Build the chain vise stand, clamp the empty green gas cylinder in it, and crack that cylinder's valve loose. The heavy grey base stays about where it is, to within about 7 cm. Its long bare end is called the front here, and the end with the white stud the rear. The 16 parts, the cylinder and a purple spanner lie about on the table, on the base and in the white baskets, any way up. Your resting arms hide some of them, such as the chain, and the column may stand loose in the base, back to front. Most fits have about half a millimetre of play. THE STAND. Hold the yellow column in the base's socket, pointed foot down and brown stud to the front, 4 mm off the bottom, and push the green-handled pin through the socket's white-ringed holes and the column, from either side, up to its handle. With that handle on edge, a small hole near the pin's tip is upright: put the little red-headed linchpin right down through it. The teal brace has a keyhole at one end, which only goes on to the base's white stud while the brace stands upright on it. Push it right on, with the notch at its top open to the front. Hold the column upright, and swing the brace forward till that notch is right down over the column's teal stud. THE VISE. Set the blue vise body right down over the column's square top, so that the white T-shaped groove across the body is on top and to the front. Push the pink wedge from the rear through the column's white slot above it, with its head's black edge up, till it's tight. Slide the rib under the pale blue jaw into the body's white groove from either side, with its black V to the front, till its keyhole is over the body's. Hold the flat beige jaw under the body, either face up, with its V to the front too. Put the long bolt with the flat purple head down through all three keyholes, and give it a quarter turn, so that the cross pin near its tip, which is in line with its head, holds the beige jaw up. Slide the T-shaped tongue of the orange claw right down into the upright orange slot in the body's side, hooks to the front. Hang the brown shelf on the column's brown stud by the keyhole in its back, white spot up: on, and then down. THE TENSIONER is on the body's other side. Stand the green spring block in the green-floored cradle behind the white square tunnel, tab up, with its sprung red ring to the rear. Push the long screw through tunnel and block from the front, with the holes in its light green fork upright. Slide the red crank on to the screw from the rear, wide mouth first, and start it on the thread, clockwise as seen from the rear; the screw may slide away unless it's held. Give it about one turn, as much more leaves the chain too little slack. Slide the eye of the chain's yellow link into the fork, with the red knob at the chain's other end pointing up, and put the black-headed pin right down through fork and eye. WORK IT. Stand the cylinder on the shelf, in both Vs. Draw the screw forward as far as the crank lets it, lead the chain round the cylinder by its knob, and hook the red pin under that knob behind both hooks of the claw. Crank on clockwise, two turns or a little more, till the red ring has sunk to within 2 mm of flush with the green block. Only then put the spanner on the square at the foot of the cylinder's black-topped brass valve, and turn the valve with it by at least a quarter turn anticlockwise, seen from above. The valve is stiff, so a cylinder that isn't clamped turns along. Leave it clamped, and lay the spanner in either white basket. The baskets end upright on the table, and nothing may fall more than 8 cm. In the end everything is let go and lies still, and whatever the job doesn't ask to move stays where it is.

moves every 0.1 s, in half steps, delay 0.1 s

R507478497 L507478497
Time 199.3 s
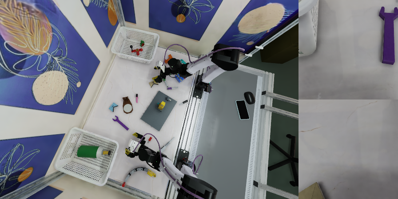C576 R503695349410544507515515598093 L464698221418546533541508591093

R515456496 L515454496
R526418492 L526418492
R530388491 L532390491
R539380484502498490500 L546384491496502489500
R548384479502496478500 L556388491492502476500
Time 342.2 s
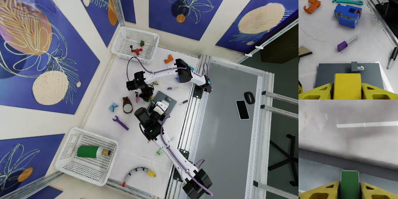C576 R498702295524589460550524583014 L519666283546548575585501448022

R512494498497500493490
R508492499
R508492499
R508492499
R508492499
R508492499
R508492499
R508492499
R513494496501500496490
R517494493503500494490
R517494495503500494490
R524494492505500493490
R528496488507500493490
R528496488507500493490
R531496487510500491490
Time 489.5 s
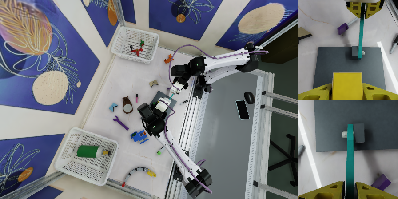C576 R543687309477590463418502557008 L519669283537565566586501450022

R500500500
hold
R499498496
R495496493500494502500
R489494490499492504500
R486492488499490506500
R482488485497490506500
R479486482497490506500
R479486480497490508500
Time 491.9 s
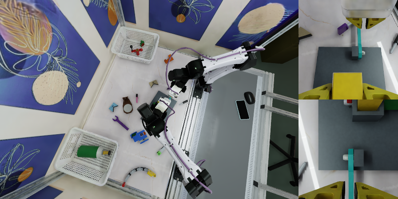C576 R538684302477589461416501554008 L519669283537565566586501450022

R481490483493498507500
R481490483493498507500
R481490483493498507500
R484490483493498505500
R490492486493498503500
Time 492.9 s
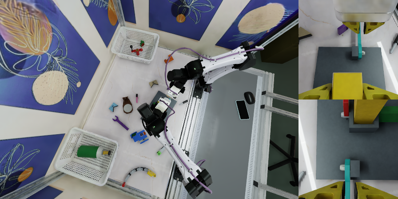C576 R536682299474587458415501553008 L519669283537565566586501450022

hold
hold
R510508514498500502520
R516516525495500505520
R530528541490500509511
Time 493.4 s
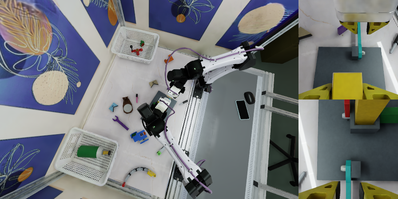C576 R536682299474586457415501553021 L519669283537565566586501450022

R544538556488500512500
R550542557485496516500
R545542548485492518500
R536534530488488514500
R529530519490486515500
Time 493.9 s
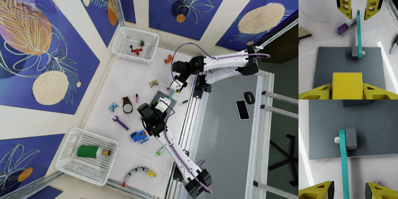C576 R542690312468581452419503559027 L519669283537565566586501450022

R526526512491486515500
R528528515492490511500
R527524510492490509500
R524518504494490509500
R524520500495492505500
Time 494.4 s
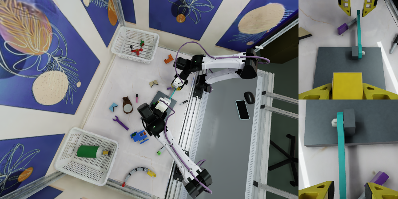C576 R544693316464577447418500557027 L519669283537565566586501450022

R526522500495492503500
R526522502495494503500
R526524504494494501500
R526526500494494501500
R525522496494494499500
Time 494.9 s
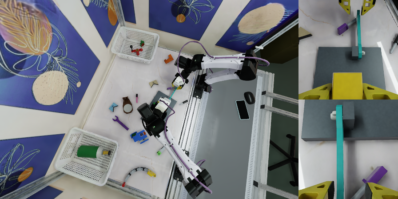C576 R545695319461575446417498556027 L519669283537565566586501450022

R524518492494496497500
R522514491494496497500
R522514491495496495500
R522516491495498495500
R522516489495498493500
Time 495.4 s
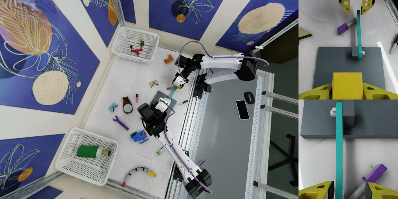C576 R546696319461574445416497555027 L519669283537565566586501450022

R520512491497498495500
R513506494
R507502497
R504500499
hold
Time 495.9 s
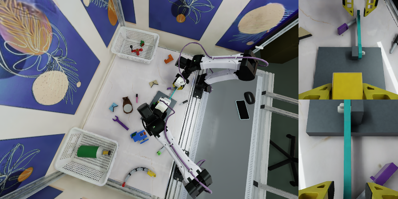C576 R548698318463573443416499554027 L519669283538565566586501450022

hold
hold
hold
hold
hold
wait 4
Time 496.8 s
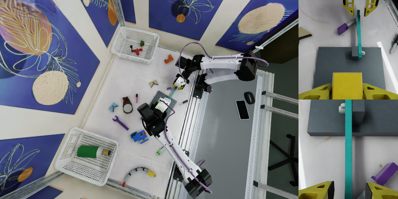C576 R548697318463573443416499554027 L519669283538565566586501450022

hold
R498514498
R497524495
R495530495
R488522500
R482518501
R482520499
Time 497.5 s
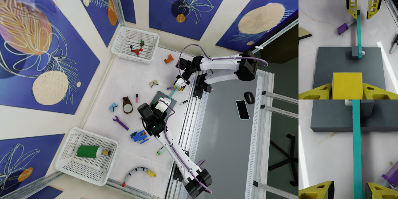C576 R550701317464574443416501554027 L519669283538565566586501450022

R484522497
R484524499502502500500
R484524499
R484520501
R485516504
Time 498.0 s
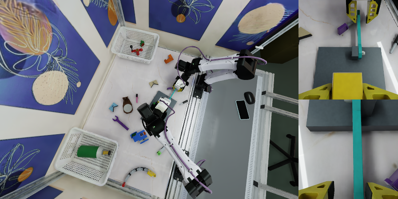C576 R549704316464573442416501554027 L519669283538565566586501450022

R485510504
R487508504
R489508502
R489508502
R491508503
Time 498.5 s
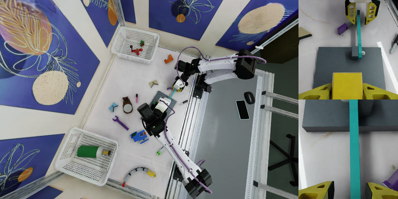C576 R548705316463573442416500554027 L519669283538565566586501450022

R495506505
R497504506
R499504504
hold
hold
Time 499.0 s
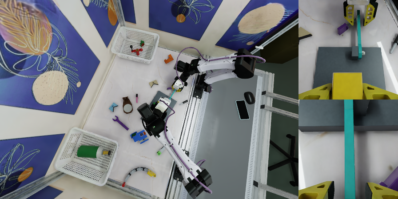C576 R547706317463574443416499555027 L519669283538565566586501450022

hold
R502500500498500500495
R502500500498500500495
R502500498498500500494
R500498498500500500494
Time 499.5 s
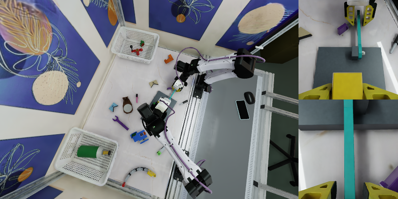C576 R547706317463574444416500555022 L519669283538565566586501450022

R500498498500500500494
R500498500500500500494
R500498500500500500494
R500498500500500500495
R498498500500500502495
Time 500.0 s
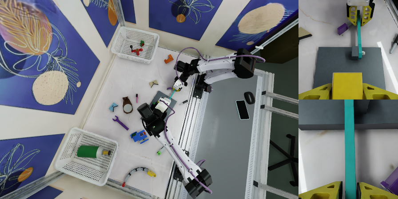C576 R547706317463574444416500555011 L519669283538565566586501450022

R498498500500500502495
R498498500500500502495
R498498502500500502495
R498498502500500502495
R498498500500500502507
hold
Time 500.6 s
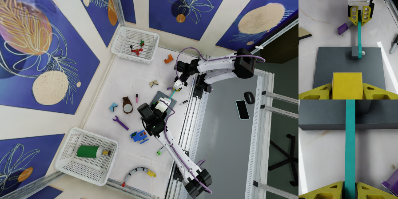C576 R548706316464574443416500554008 L519669283538565566586501450022

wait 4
R498492500
R496486499
R494480497498498502500
R494478497
R490472498497498504500
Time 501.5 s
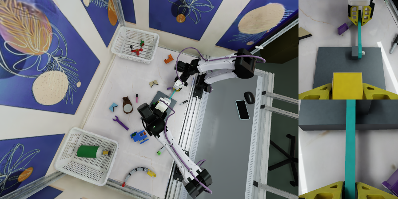C576 R548706316463574443416500554008 L519669283538565566586501450022

R488466498497498506500
R488462496495498505500
R487462496495496505500
R487460496495496505500
R485456493495496507500
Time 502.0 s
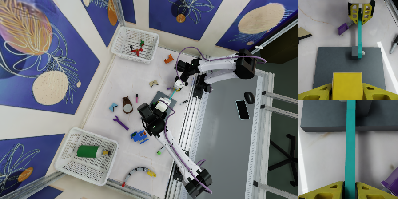C576 R548704316464574443416501554008 L519669283538565566586501450022

R485454493495496507500
R485456493495496507500
R483454491495496507500
R483454491494496509500
R484452489494496509500
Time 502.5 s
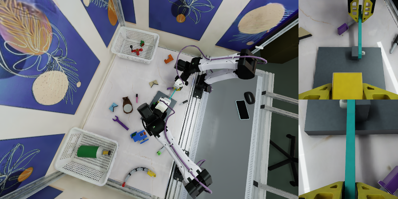C576 R548702316465574443416501554008 L519669283538565566586501450022

R484452489494496509500
R482452487493496507500
R482450485493498507500
R482450485493498507500
R483450483490498509500
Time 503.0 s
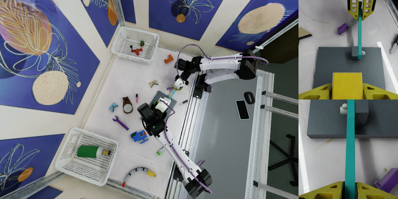C576 R547699316465575444416501554008 L519669283538565566586501450022

R481450483490498509500
R479450480490496509500
R477446478490496509500
R479446478488496510500
R480446476488496510500
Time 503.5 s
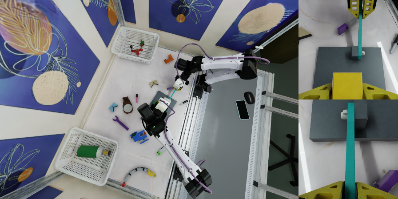C576 R547697315466576445416501554008 L519669283538565566586501450022

R478446474488496510500
R476444474488494512500
R476444474486494512500
R474444471486494514500
R473442469486494514500
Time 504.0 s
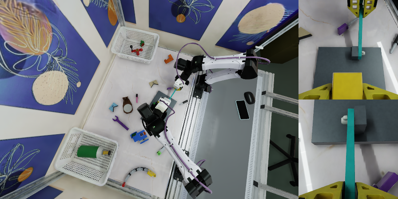C576 R547694315467577446416502555008 L519669283538565566586501450022

R473442469486494514500
R471440467485494516500
R473444469485494516500
R474448471483494516500
R474450473483492516500
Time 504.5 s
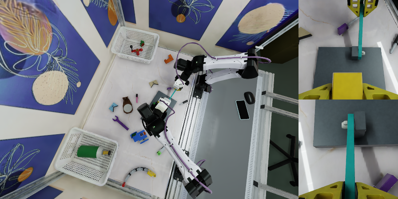C576 R546693314467578447417502555008 L519669283538565566586501450022

R474452473483492516500
R474452473483492516500
R476454474483492516500
R478458476483494516500
R483470481486494512500
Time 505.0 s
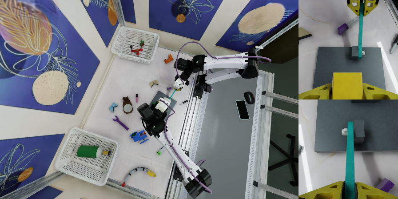C576 R545690312466576445416502554008 L519669283538565566586501450022

R486478486490496511500
R491488492495498507500
R494494497
hold
hold
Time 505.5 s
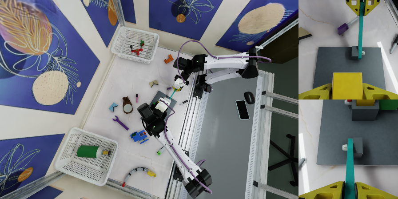C576 R543686310464571440415501552008 L519669283538565566586501450022

R499504504
R499504504
R499504504
R501504504
R501506504
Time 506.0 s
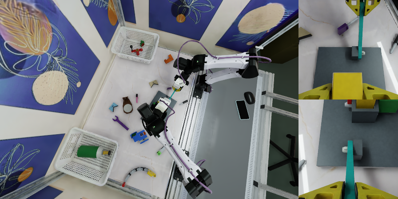C576 R543686310464570439415501552008 L519669283538565566586501450022

R501506506
R501506506
R501506506
R501506506
R501506506
R501506504
R501506504
R500502500
R496500497
R495496493
R493494491
R490490486
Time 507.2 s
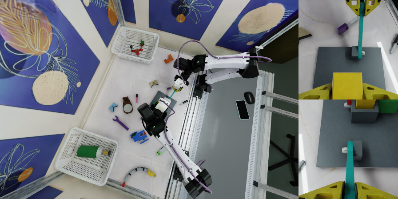C576 R543686309463571440415500552008 L519669283538565566586501450022

R488488484
R487488482
R485488481
R500500500500500500500
R500500500
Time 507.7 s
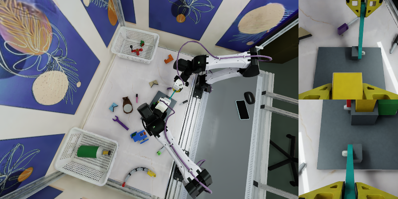C576 R542684308464573442415500553008 L519669283538565566586501450022

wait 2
R499498496
R495494491
R492490489498500502500
R488488488
R486486484
R483484481497498504500
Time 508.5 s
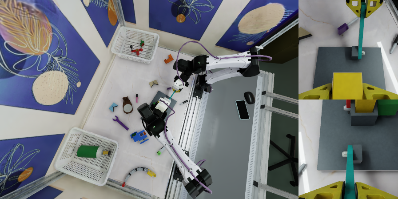C576 R542684307464574443416500554008 L519669283538565566586501450022

R481484479497498506500
R481484479495498505500
R479486478495498503500
R479486478
R479488478
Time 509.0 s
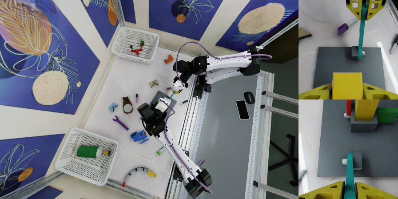C576 R540683305463573442415499553008 L519669283538565566586501450022

R479488480
R479490480
R477490478
R477490478
R477492480
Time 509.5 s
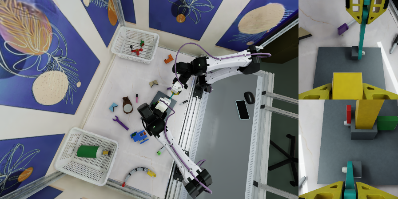C576 R539681302463573442415499553008 L519669283538565566586501450022

R479494480
R479496480
R477496478
R479498480
R479500480498502502500
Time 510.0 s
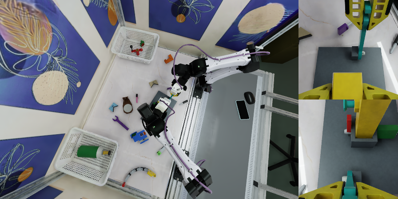C576 R537680299463572441415499552008 L519669283538565566586501450022

R479500480
R479502480
R479504480
R479506480496502501500
R479506480
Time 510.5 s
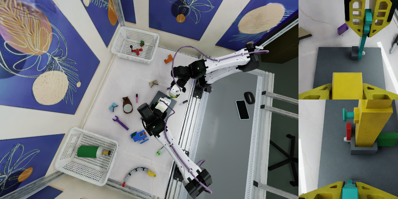C576 R535680296462571441415499553008 L519669283538565566586501450022

R479508480496500501500
R481510481
R481510481497500504500
R481512479
R481514479497500506500
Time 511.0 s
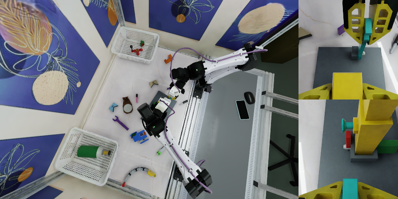C576 R533680293462570439415500553008 L519669283538565566586501450022

R481514481495500505500
R481516481495500505500
R481516481495500503500
R481518479497500506500
R483518481
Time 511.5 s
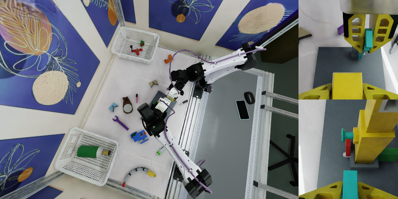C576 R531680290461568438415499553008 L519669283538565566586501450022

R484518485
R487516490
R489514494
R490514496
R490514496
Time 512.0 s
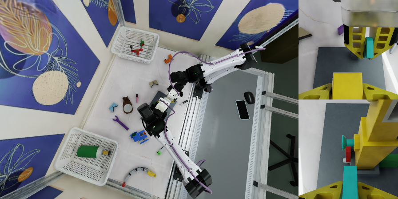C576 R530681289460566437415499553008 L519669283538565566586501450022

R490514496
R492514497
R496512501
R497510504
R499508508
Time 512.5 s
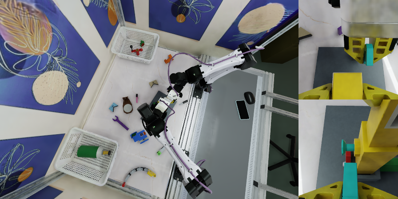C576 R529682287460565436415499553008 L519669283538565566586501450022

R499508508
R501508508
R501508506
R501506506
R501506506
R501506506
R501506504
R504506503
R504506503
R503506505
R503506505
R504506503
R504506503
R504504503
R501504504
R503512507500500498509
R505518509
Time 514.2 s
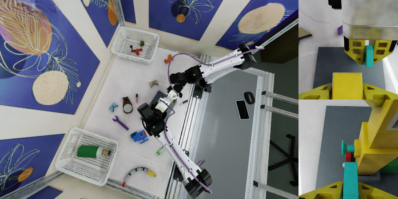C576 R529682287460565436415498552008 L519669283538565566586501450022

R506526511
R508530513501502494500
R510536514501504492500
R510540516504504490500
R512542516504506488500
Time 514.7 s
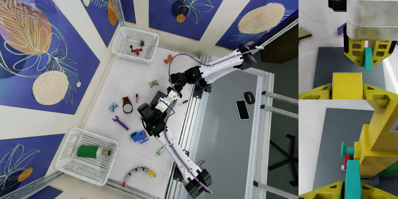C576 R529682286458562434414495550009 L519669283538565566586501450022

R511548518504506488500
R511552518502506486500
R511554518502506486500
R513552520505508483500
R515550523507510483500
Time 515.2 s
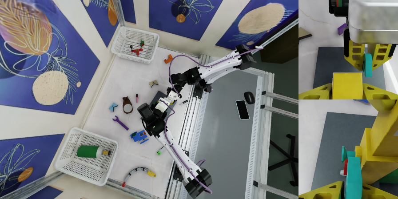C576 R528683285457559431413493549009 L519669283538565566586501450022

R516548525509510481500
R518548525509510479500
R518548527509510479500
R518548527509510479500
R518548527509510479500
R518548527509510479500
R513538520505510481500
R510526514501510484500
R507518509498510486500
R503508505496510487500
R502510500494510489500
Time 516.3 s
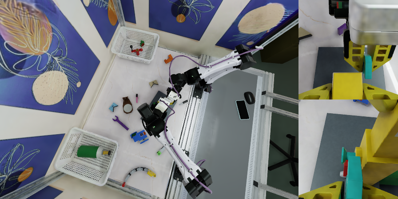C576 R528683285457558431413493549009 L519669283538565566586501450022

R500512498493510491500
R499512496491508492500
R497514495491508492500
R497514493491506492500
R497514491491504492500
